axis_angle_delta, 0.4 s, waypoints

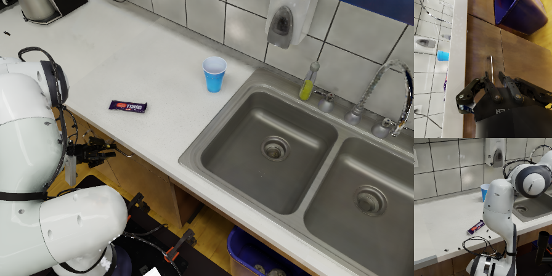R 327 344 74, 78 -51 -36, -41 1 -91, 36. Camera 14 -319 1098, 46 32 -83, 58 -82 0

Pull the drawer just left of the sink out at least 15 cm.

position: 1.4 -0.3 -0.6; rotation: 0.09 0.64 0.76 1.0; gripper: 3.6
